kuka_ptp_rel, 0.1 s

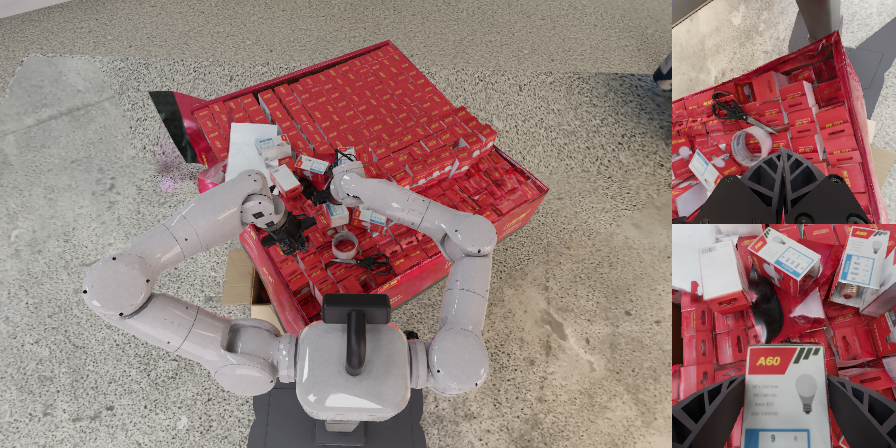R joints 1 -72 2 -83 147 40 -67, 521 56 126, 42 21 -88, 35 -94 -5, 58. L joints 110 38 -123 -120 -36 -31 -60, 311 128 204, 0 -37 -93, -30 89 -35, 0. Camera -170 42 1169, 50 0 -87, 3 -100 2

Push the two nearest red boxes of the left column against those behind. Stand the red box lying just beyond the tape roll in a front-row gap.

R: GRIP(55.4)
L: GRIP(40.0)
